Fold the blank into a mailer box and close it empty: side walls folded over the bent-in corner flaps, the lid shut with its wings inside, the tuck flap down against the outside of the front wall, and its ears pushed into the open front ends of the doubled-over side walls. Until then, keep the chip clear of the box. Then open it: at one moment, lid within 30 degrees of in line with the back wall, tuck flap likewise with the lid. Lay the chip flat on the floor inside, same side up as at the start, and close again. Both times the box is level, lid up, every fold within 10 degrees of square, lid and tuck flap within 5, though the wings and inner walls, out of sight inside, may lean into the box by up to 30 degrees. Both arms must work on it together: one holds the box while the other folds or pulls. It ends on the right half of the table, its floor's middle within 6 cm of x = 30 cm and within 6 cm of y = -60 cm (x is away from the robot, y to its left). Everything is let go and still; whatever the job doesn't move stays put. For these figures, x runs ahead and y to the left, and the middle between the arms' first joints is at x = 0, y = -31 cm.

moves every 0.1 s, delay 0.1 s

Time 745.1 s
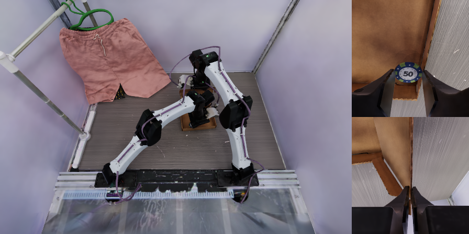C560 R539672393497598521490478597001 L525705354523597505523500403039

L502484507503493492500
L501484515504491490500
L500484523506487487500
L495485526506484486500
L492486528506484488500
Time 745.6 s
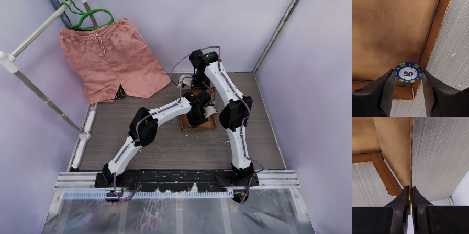C560 R539672393497598521490478597001 L525705354529595509534499406039

L492487526506487490500
L492487521506492495500
L491488517505495498500
L495481515505497498500
L499479513506498497500
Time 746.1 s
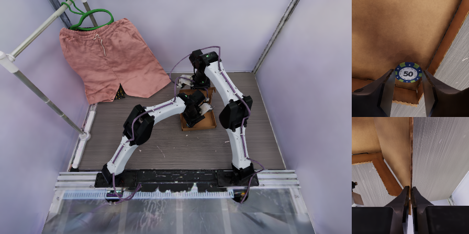C560 R539672393497598521490478597001 L522707356532594511542497409039

L499482514506498496500
L500485514506498496500
L499488513505498497500
L499487513505498497500
L499486513505498497500
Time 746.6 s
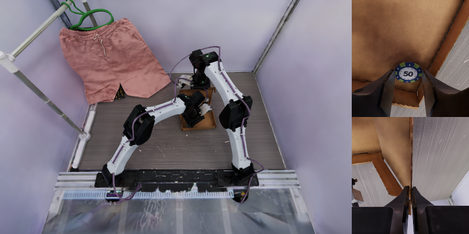C560 R539672393497598521490478597001 L522708356532594512542497409039

L498486512505498497500
L498485512505498497500
L498484512505498497500
L499482513505498497500
L499480513505498497500
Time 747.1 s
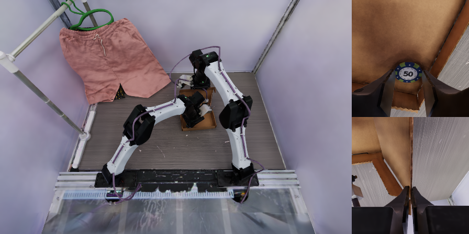C560 R539672393497598521490478597001 L522710356532594512542497409039

L499481512505498497500
L500481511504498497500
L502483508504499497500
L503488504502500498500
L503495502
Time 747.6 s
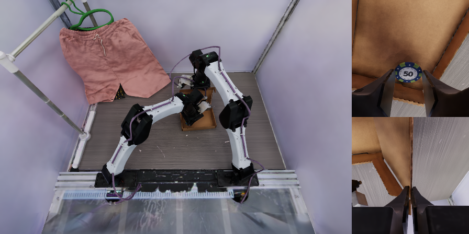C560 R539672393497598521490478597001 L521705359534593516544500410039

L503500500
L502501500
L501502499
L500503498
L500504498
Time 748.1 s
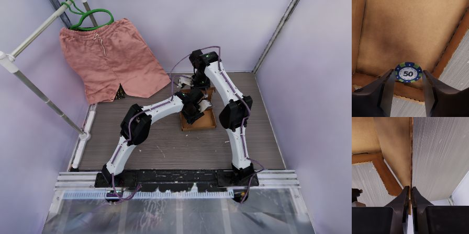C560 R539672393497598521490478597001 L522704360535592517544500410039

L500504498
L499505497
L498507497
L498507497
L498507497
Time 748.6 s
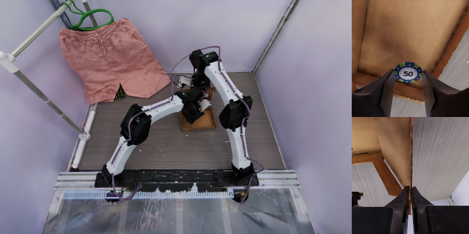C560 R539672393497598521490478597001 L522703360535592518544500410039

L498507497
L499506498
L499506498
L499506498
L499504499
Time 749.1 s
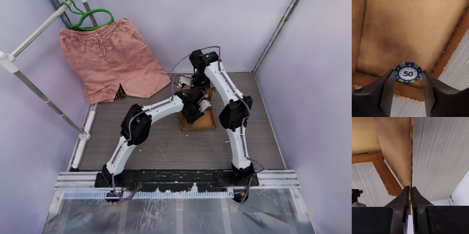C560 R539672393497598521490478597001 L521704360534592517544500410039

L499502499
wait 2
L501504500501500499500
L502507501
L502508501
L503506503
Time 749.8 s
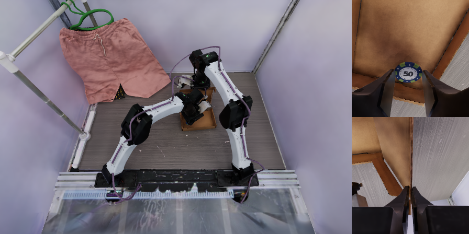C560 R539672393497598521490478597001 L521706359533593516544500410039

L502507502
L500510501
L501508501
L502503503
L504499504
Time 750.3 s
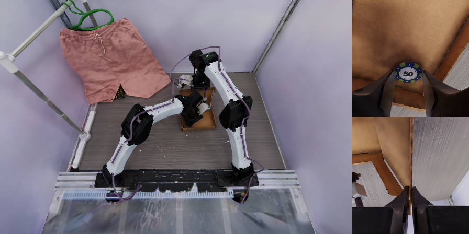C560 R539672393497598521490478597001 L520709359533593516544500410039

L504498504
L503498503
L503498502
L502498502
L501499501
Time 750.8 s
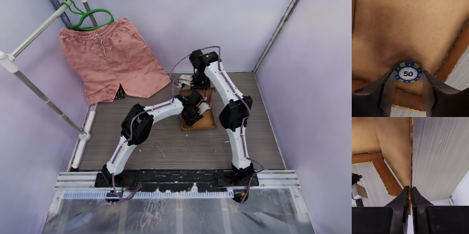C560 R539672393497598521490478597001 L521709359534592517544500410039

L501498501
L501497501
L501497501
L500497501
L500497501
L500497501
L501497500
L501497500
L501497500
L500497501
L500497501
L500497501
L500497501
L501497500
L501497500
L501497500
L500498501
L500498501
L500500501
L501503502
L501506502
L501509502
L501509502
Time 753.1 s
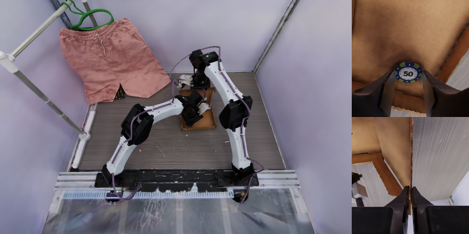C560 R539672393497598521490478597001 L521710360535592517544500410039

L501509501
L500509500
L499509499
L499509499
L499510499
L499509499
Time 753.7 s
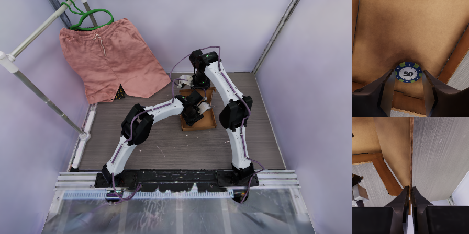C560 R539672393497598521490478597001 L522709360536592518544501410039

L498509499
L498509498
L498508498
L498508498
L500500500500500500500
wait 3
L499501499499500501500
L499503499498500502500
L499502499498500502514
L500502500498500502510
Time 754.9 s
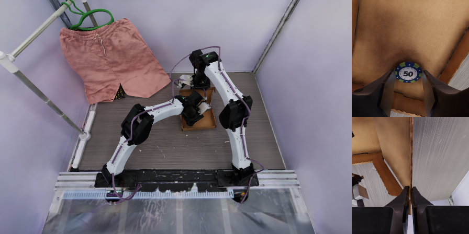C560 R539672393497598521490478597001 L522710360536592518544501410041

L500501500498500502507
hold
L500499499
L499499498
L497492497498500502500
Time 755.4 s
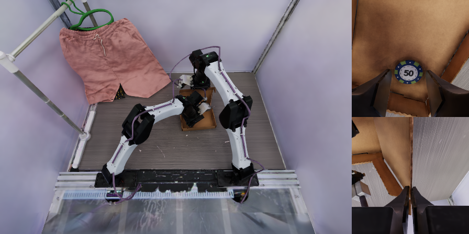C560 R539672393497598521490478597001 L522711360535592517544500410049

L495485496497500503500
L499471499499500501500
L505459504502499497500
L507460505503499496500
L504463505506496490500
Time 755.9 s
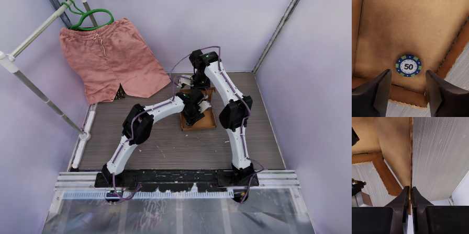C560 R539672394497598522490478597001 L522705361534593516544500410049

L503463505510494484500
R500499503502500500500 L501459504514491478500
R499499506 L503451508517489474500
R499498507506500500500 L504449511518489473500
R499498508509501501500 L504454512517490475500
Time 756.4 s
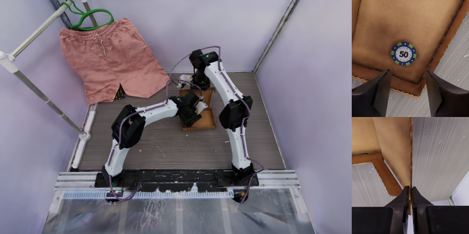C560 R539672394497598522490478597001 L519701357544586525550500413049

R499497508510501501500 L502464510514491480500
R500494502510501501500 L501473509509494487500
R501492499510501500500 L501478508506496492500
R502492499509501500500 L501480507505497495500
R502491497509501499500 L500481506505498495500
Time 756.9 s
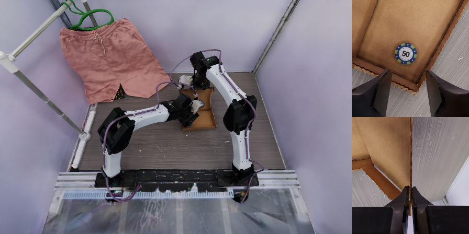C560 R539674396494595531490468594001 L518698356551580533554500416049

R502490498510502499500 L500481506504498495500
R503490496511502499500 L500481506504498495500
R503489493511502499500 L500481506504498495500
R504487494509502498500 L500481506504498495500
R503483498509502499500 L500482505504498496500
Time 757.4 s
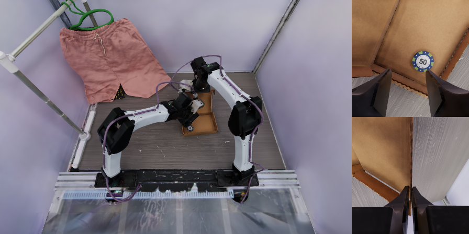C560 R540678392494594533489466594002 L518697357552579534555500416049

R502478503509502499500 L501485505504498497500
R502478504509502499500 L501492503502499498500
R503478503509502499500 L502496503
R504478503508502499500 L502497503
R503478503508502499500 L502497503
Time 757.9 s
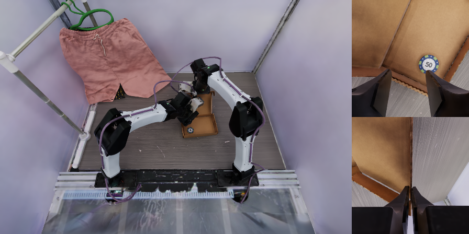C560 R539678392494594534489466593001 L518694357554576536555500417049

R503478503508502499500 L501498501
R503479503508502499500 L499501499
R502483503507502499500 L499502499
R502488503505501499500 L497506497
R501494502 L497509496498500503500
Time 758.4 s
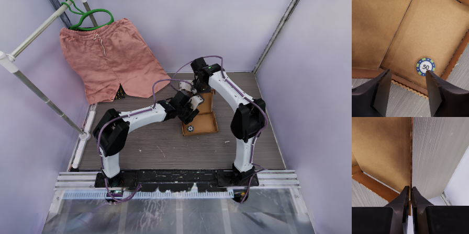C560 R540673392495592540490460591001 L519691359556573539556501417049

R500498501 L496511496497500504500
L496511496497500504500
L496511496497500504500
L496510496497500503500
L496510496498500503500
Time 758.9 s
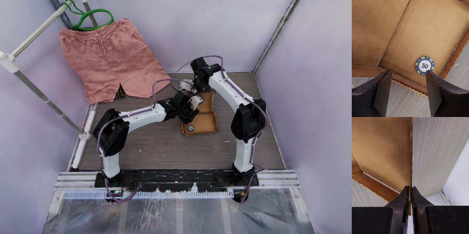C560 R540673392496591540490459591001 L519691359556574538556501417049

L497509497498500503500
L497509497498500503500
L497509497498500503500
L497509497498500502500
L498508498
L498506499
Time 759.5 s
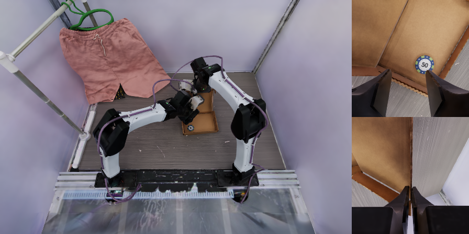C560 R540673393496591541490459591001 L519691359556574538555501417049

L498506499
L498506499
L498499496
L499491493
L495490483
L492488476
L494484482
R500506500 L498475486507504490494
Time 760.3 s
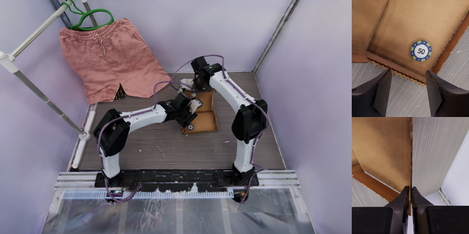C560 R540670392495590543491457590001 L512698352546583532557500418049

R500510501 L502466493511507483494
R500510501 L503465497513509480489
R500509501 L512462504513508480489
R500509501 L517460509514509479489
R500509501 L517462510514508480489
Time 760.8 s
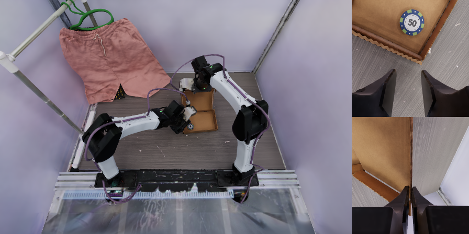C560 R540670392495590543491457590001 L507699346550581531554499416033

R500508501 L514464507514509480489
R500507501 L513463507514509481489
R500503500 L514462508514509480489
L514462508514509480489
R500497500 L516462509514508482491
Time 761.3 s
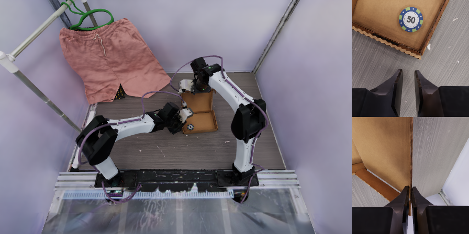C560 R540673393496591541490459591001 L504700344557576531550497413013

R500497500 L518462510513507483493
R500497500 L520461511512506485495
R500497501 L519462511512506485495
R500497501 L517463510511505486500
R500497501 L517463510511505486500
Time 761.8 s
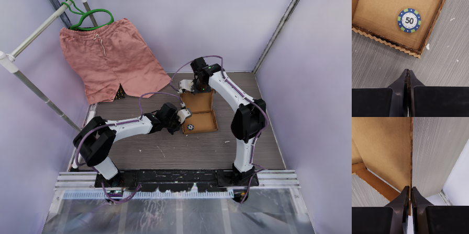C560 R540673392496591540490460591001 L505699344561574530547497412000

R500498501 L516466510510504488500
R500498501 L513474509509503490504
R500498501 L510486507506502494500
L506494505503500497500
L502499503
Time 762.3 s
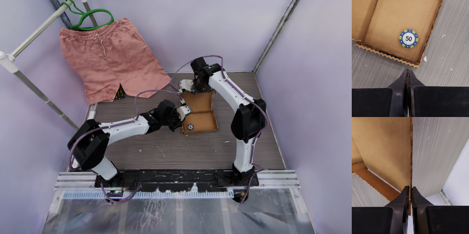C560 R540672392496591540490460591001 L509690347569564534544500410000

L501501502
L500502501
L499503500
L499503500
L499503500
L499503500
L499503500
L499503500
L499502500
L499503500
L499503500
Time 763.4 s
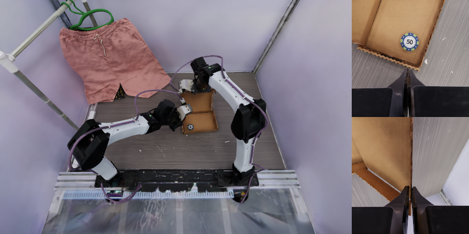C560 R540672392496591540490460591001 L509690347570563535544501410000

L499502500
L500502500
L500502499
hold
hold
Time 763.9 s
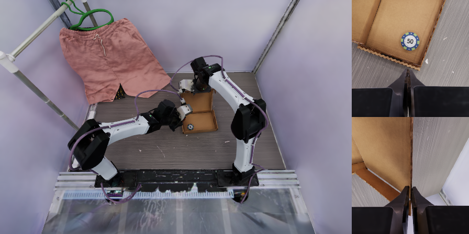C560 R540672392496591541490459591001 L509690347569563535544501410000

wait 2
L500500502497494496500
L500500504493488492500
L499501505491484489500
L499500506490481487500
L499499508491481487500
